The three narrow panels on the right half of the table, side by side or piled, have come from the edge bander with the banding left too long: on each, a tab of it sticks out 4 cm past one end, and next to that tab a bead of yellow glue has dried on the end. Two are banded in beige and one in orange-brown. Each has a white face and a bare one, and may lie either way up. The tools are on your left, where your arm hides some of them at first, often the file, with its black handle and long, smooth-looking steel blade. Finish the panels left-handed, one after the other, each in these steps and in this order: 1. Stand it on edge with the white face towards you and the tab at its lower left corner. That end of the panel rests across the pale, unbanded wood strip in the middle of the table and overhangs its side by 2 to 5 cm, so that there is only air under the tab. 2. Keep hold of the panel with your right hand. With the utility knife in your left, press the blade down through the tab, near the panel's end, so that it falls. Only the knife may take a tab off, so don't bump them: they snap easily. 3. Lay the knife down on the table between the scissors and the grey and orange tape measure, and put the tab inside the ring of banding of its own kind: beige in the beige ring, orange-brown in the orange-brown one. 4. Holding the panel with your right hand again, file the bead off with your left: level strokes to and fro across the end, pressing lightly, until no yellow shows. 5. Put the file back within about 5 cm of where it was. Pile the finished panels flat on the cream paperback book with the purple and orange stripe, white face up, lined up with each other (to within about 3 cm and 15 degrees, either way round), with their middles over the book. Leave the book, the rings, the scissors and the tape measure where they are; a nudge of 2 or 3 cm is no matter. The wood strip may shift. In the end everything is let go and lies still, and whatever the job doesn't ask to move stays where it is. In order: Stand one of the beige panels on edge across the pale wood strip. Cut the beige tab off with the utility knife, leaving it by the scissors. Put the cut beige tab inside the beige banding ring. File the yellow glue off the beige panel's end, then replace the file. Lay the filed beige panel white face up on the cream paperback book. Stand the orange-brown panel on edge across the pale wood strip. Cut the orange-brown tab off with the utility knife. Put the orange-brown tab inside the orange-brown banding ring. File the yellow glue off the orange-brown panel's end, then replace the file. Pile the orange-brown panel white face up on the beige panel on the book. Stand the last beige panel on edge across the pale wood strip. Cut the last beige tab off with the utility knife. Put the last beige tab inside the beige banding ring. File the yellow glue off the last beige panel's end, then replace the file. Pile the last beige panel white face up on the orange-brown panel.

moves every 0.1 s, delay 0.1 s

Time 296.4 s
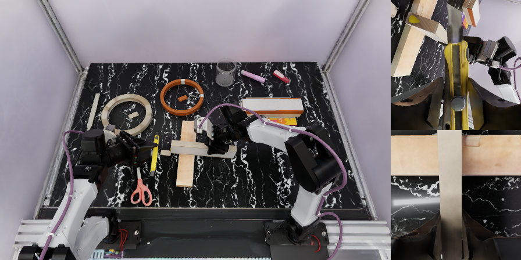C559 R504731366429570502504501600022 L460701353564545562527411536036

L477528502510500527490
L476528502510501528490
L475528500508501529490
L474529499507502529490
L473529498505502529490
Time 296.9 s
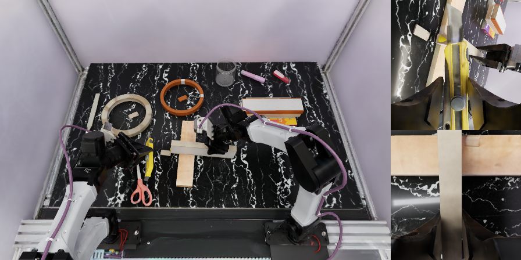C559 R504731366429570502504501600022 L453708354550553568554419523036

L472527497505503529490
L471526496504504529490
L470525495504504530490
L469524494503504530490
L468523494502504530490
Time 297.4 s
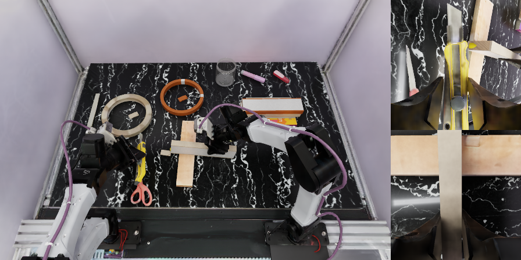C559 R504731366429570502504501600022 L445714353535561571578439513036

L468524492500505530490
L467524491499505530490
L467523490498506530490
L466522490498506531490
L466522489497506530490
